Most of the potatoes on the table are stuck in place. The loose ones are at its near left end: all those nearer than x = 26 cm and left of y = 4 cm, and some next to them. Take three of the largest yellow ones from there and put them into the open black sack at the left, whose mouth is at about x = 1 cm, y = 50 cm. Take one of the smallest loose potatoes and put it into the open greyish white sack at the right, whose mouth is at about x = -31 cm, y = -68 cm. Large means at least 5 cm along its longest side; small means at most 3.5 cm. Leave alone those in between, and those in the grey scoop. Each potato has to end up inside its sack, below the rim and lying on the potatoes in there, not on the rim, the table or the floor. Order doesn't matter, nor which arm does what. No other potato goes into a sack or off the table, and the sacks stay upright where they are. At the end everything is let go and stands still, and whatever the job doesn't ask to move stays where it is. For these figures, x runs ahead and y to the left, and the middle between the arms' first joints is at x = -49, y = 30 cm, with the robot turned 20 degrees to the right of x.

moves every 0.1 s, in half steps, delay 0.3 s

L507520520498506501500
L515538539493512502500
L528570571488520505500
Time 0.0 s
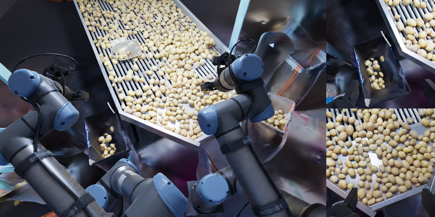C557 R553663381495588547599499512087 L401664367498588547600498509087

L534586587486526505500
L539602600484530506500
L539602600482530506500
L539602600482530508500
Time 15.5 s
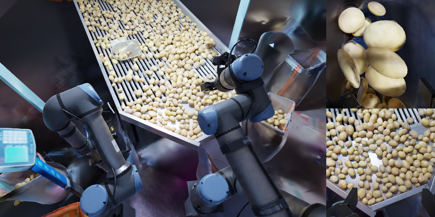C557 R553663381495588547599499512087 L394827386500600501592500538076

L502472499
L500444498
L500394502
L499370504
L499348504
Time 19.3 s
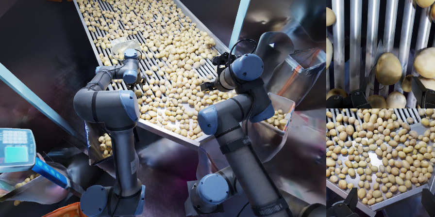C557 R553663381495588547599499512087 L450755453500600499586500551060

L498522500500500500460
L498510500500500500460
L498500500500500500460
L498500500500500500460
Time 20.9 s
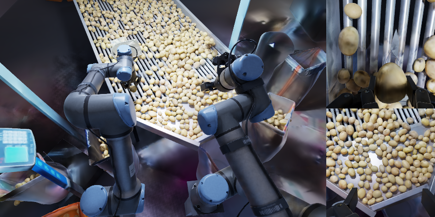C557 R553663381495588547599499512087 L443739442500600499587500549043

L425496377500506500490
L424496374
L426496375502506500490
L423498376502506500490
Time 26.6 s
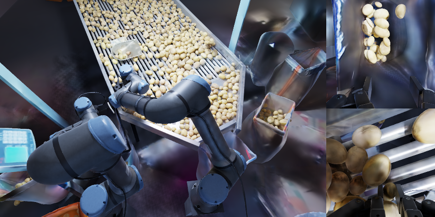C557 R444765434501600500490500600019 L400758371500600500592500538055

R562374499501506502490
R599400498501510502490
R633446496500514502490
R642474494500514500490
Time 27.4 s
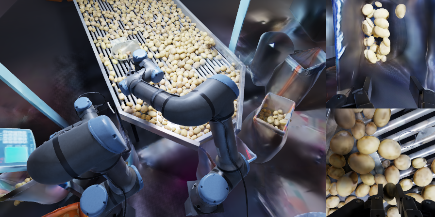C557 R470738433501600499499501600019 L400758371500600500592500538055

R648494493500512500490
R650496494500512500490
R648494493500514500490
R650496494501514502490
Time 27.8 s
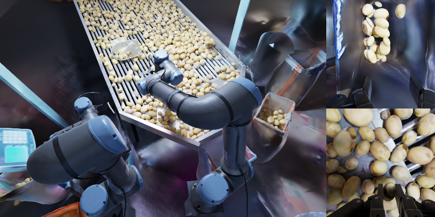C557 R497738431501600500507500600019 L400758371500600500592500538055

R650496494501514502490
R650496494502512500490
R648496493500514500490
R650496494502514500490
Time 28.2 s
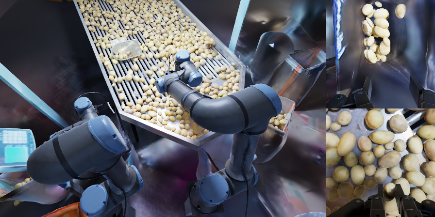C557 R525738430500600499516501599019 L400758371500600500592500538055

R650496494502514500490
R648496491502512500490
R648496493500514500490
R650496494500514500490
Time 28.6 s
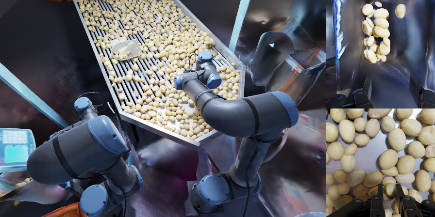C557 R552738429500600500524500597019 L400758371500600500592500538055

R649498495500514500490
R650498494500512500490
R650498494500514500490
R650498494500514500490
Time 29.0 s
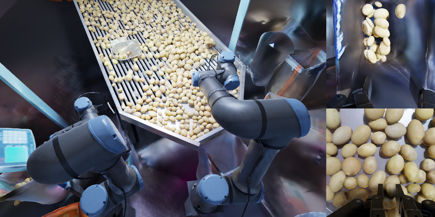C557 R579738427500600500532500595019 L400758371500600500592500538055

R650498494502514500490
R650498494502512500490
R650498492500512500490
R650498494500514500490
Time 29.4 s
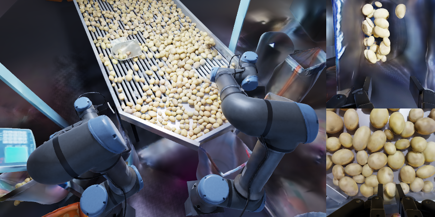C557 R606738426500600499540501591019 L400758371500600500592500538055

R650498494500514498490
R650498494500514498490
R650502492500514500490
R650504492500514500490
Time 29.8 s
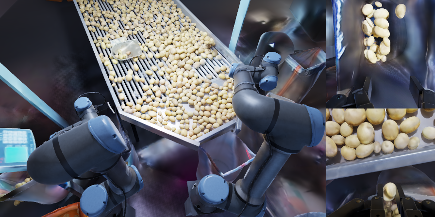C557 R634738424500600500548500588019 L400758371500600500592500538055

R648514491502512500490
R648520493500510500490
R646534493500506500490
R642540494
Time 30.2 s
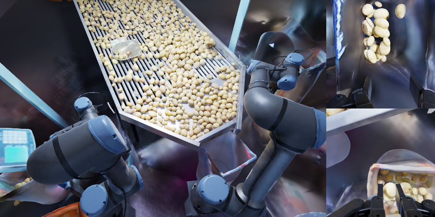C557 R661739423500600500555500583019 L400758371500600500592500538055

R615540493
R590534495
R546520497
R521508499
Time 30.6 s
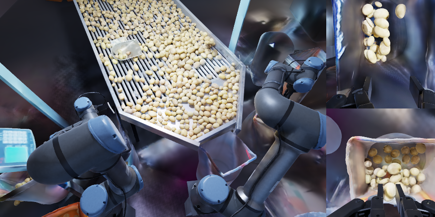C557 R687745422500600500558500581019 L400758371500600500592500538055

hold
hold
hold
hold
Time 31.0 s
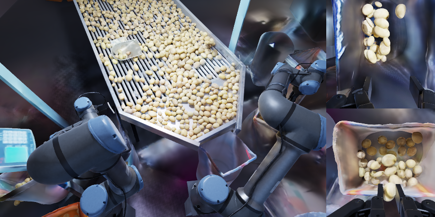C557 R695749421500600500558500581019 L400758371500600500592500538055

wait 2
R500524502503500505490
R497550505508500510490
R493594511512500517490
R489620512516500520490
R486638513515500522490
R483640512515500522490
R480640514509500515490
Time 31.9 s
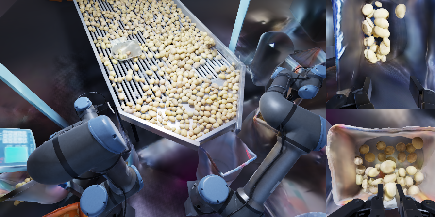C557 R694759423493600505558500581019 L400758371500600500592500538055

R480638516505500505490
R476632515
R473626516
R478598513
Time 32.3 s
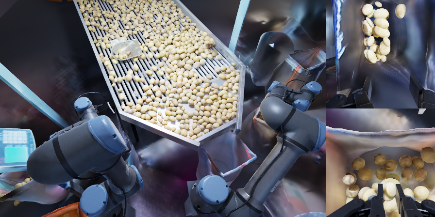C557 R691784425482597513558500581019 L400758371500600500592500538055

R484578508
R488556507
R490550506
R495528505500500500518
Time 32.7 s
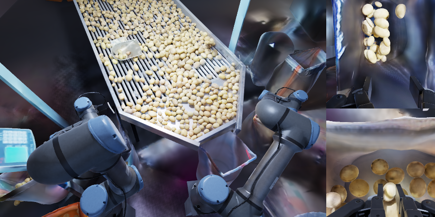C557 R688804428482597513558500581019 L400758371500600500592500538055

R498512501500500500518
R498500501500500500518
R498500501500500502510
hold
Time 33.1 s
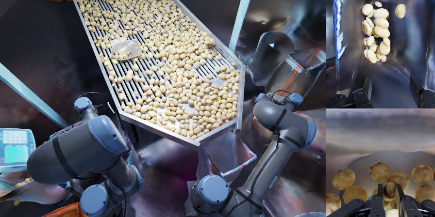C557 R686812429482597513558500581023 L400758371500600500592500538055

hold
hold
hold
R503480495
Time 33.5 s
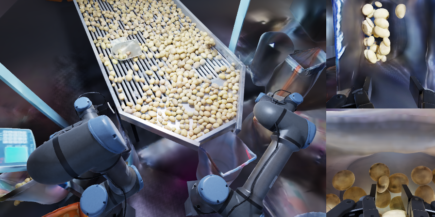C557 R686811429481597513558500581037 L400758371500600500592500538055

R508458494
R515418487
R521392489
R525372483
R526370486
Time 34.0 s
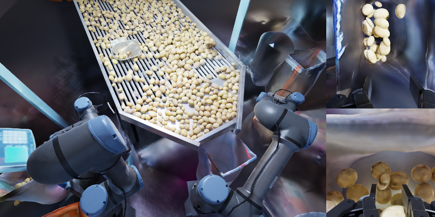C557 R687807428481597513558501581037 L400758371500600500592500538055

R526368486
R526368486
R524374485
R526378486
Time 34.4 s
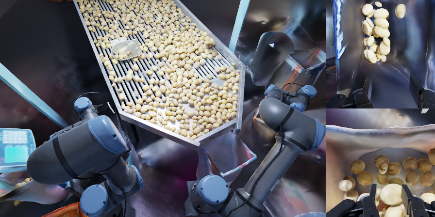C557 R691786425481597513558501581037 L400758371500600500592500538055

R519406490
R516428492
R507462498
R506478499
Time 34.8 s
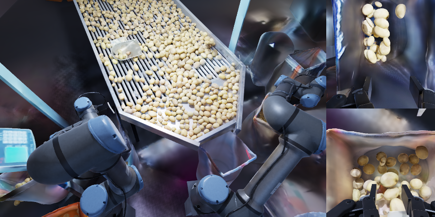C557 R695765423481597513558501581037 L400758371500600500592500538055

R502492500
R502494500
R500494500
R500494500
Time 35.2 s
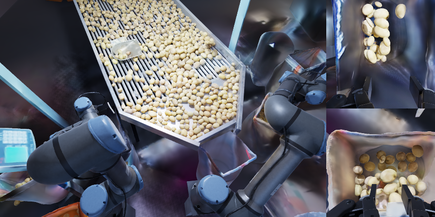C557 R696759422481597513558501581037 L400758371500600500592500538055

R500496500
hold
hold
hold
hold
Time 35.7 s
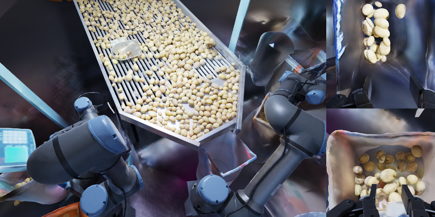C557 R696758422481597513558500581037 L400758371500600500592500538055

hold
hold
hold
hold
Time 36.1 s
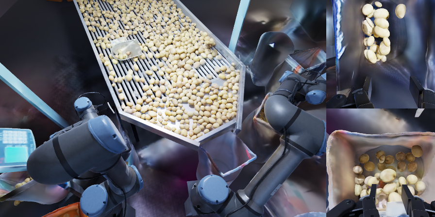C557 R696758422481597513558500581037 L400758371500600500592500538055

hold
hold
hold
hold
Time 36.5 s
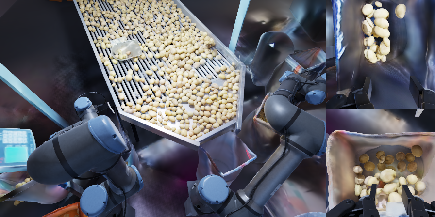C557 R696758422481597513558500581037 L400758371500600500592500538055

hold
hold
hold
hold
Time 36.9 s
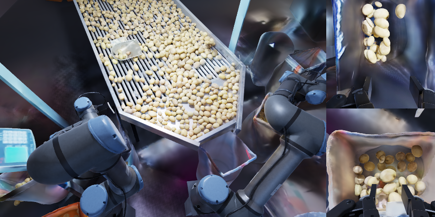C557 R696758422481597513558500581037 L400758371500600500592500538055

done
